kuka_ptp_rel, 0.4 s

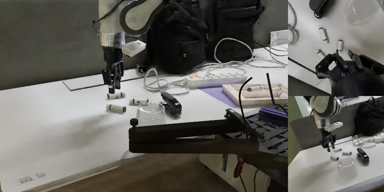R joints 20 51 27 -87 -28 133 17, 525 468 95, 0 0 -100, -63 78 0, 46. Camera -370 870 471, 79 -47 -38, -51 -86 0

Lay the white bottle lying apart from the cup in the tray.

PTP_REL {A1 0.37, A2 3.10, A3 -1.35, A4 0.35, A5 -0.51, A6 2.84, A7 0.28}
GRIP(46.1)
